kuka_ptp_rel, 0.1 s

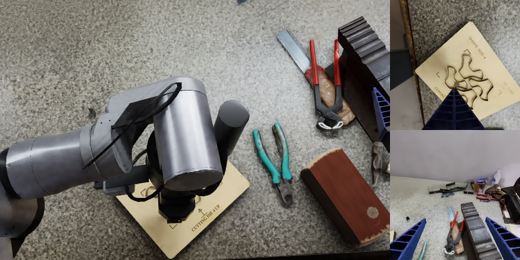R joints -10 -55 -40 -136 -70 71 -76, 441 -315 257, 92 28 -28, 28 -96 -3, 103. L joints -95 37 -57 -94 98 109 -85, 314 41 82, -11 15 -98, 99 4 -11, 1. Camera 200 6 819, 30 -1 -95, -3 -100 0

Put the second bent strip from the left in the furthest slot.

L: PTP_REL {A1 -1.91, A2 -0.23, A3 -2.99, A4 -0.56, A5 2.27, A6 -1.44, A7 -10.28}
L: GRIP(0.0)
